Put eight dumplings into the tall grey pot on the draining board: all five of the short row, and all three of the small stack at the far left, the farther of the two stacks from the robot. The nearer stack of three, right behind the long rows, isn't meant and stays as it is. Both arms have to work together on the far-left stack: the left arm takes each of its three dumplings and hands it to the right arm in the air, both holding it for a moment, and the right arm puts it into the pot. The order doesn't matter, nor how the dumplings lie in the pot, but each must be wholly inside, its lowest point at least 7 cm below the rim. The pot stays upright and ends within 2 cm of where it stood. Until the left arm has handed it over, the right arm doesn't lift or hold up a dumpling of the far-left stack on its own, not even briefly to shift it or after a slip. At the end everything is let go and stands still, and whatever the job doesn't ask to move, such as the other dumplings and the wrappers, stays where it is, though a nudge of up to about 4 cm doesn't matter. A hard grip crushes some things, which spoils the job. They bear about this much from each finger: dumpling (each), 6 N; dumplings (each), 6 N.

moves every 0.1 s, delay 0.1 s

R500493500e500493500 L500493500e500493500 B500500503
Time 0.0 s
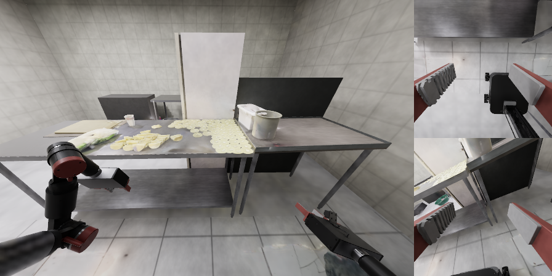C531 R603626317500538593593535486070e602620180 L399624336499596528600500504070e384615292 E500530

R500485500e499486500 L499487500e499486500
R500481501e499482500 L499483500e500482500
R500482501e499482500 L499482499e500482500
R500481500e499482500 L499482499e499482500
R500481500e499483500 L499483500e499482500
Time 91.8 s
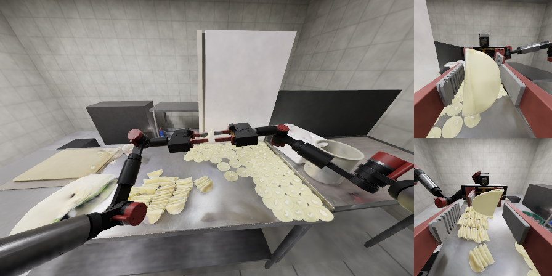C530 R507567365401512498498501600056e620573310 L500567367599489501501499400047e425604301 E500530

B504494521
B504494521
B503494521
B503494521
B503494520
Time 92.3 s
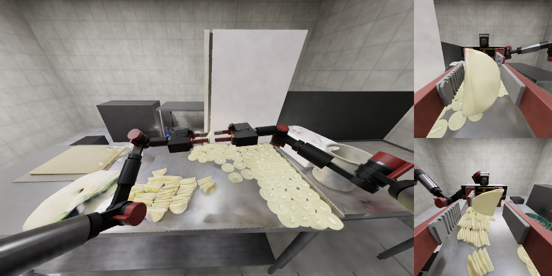C529 R507565366401512497497501600056e621571312 L500566368599489502502499400047e426602301 E500530

B504494520
B504494521
B504494521
B504494521
B503494521
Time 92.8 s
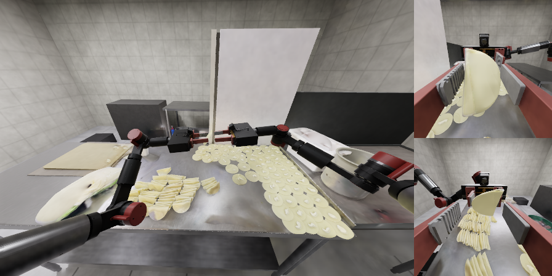C529 R508565366401512497497501600056e621571312 L500566368599489502502499400047e427602302 E500530

B503494521
B503494521
B504494521
B504494521
B504494521
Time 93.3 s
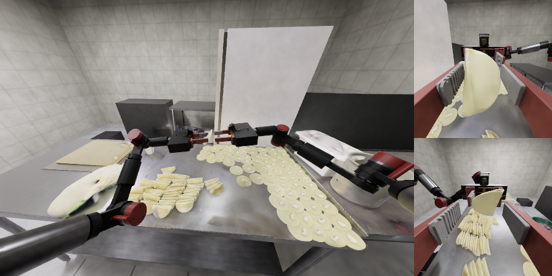C531 R506565367401512498498501600056e619572311 L499566369599489501500499400047e424603303 E500530

B503494521
B503494521
B503494521
B503493520
B504493521
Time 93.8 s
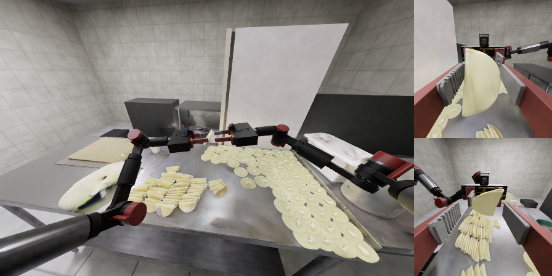C529 R508564370401512498498501600056e621570314 L500565371599489501501499400047e426601306 E500530

B503495515
B502497509
hold
hold
hold
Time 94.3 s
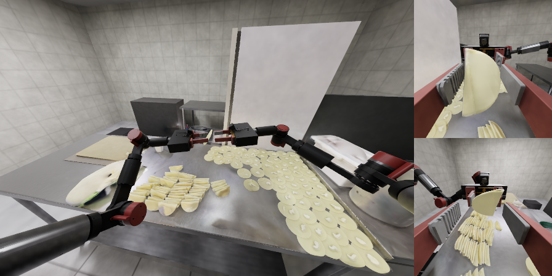C529 R508564370401512499499501600056e620570313 L501565371599489500500499400047e426601306 E500530

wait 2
R496505501
R491511502
R486515503
R483516504500499501500
R482510502
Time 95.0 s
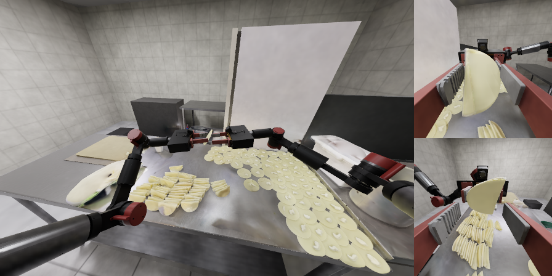C529 R504569371401512499499501600056e618572314 L501565371599489500500499400047e426601306 E500530

R481504499
R485502500
R487501500
R493500500500500500489
R498500500500500500489
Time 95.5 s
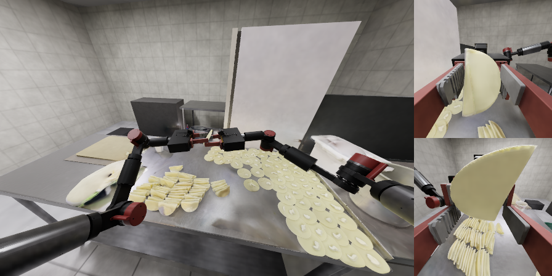C529 R497571371401511498498501600053e611574316 L501565371599489500500499400047e426601306 E500530

R500500500500500500495
hold
hold
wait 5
L500500500500500500514
L500500500500500500514
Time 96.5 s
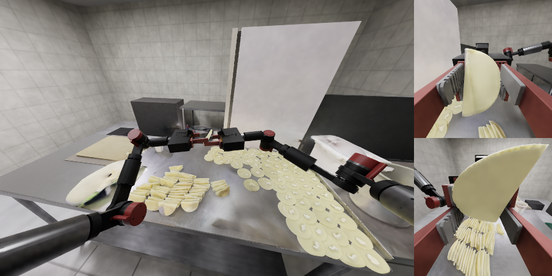C529 R496571371401511498498501600046e611574316 L501565372599489501501499400050e426601306 E500530

L500500500500500500507
hold
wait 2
R510499500 L491501500
R520498500 L483502499
R539497499498502499500 L467503499
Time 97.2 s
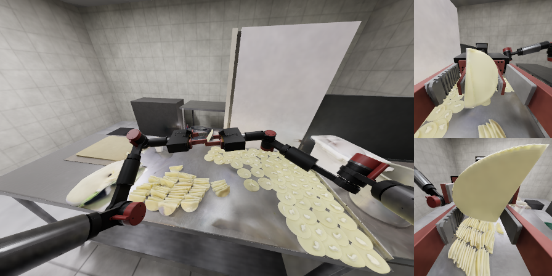C529 R499571371401512498498501600046e615573314 L499565372599489500500499400060e424601307 E500530

R553496497497504498500 L455504498
R569499493492512495500 L446504496500499507500
R581503489487520492500 L439504494499498513500
R588505488486522490500 L436502493500497515500
R589504487486522490500 L436501491499496516500
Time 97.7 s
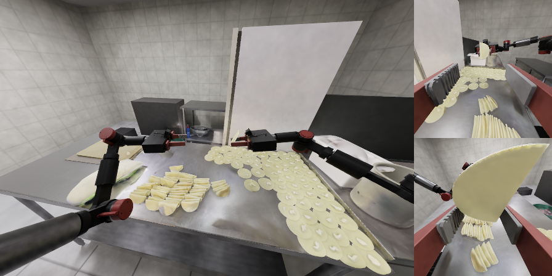C529 R532571367404521516520516597046e644568299 L472568369600501502502498400060e408602308 E500530

R589503487487523490500 L437501491499496516500
R589503486486523490500 L436501491500497516500
R589502485486522490500 L437501491499497515500
R589503485486522489500 L438500491499497515500
R588503485486522490500 L448500492499497513500
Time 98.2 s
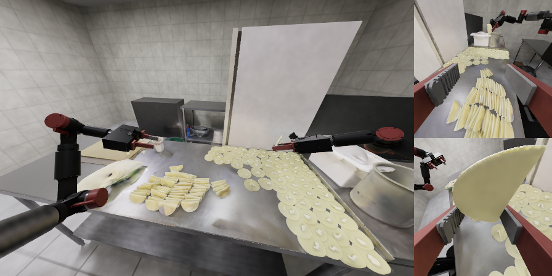C529 R584574359426550545565534569046e668551264 L435569364594533508509498400060e385593310 E500530

R588502485486522490500 L457499494500497510500
R589502485486522490500 L470500496500498507500
R588502484486521490500 L479500497500499505500
R587502484485522490500 L490500499
R587502484485522490500 L497499500
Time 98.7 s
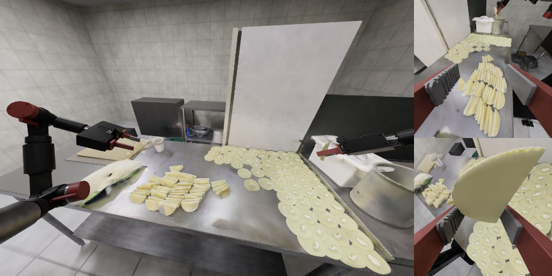C529 R626576351455573551589533531046e672548249 L421569362589544511513498401060e374586309 E500530

R587503484486522490500
R586504484485522491500
R581506484486520491500
R577507485487519491500
R573507486488518492500
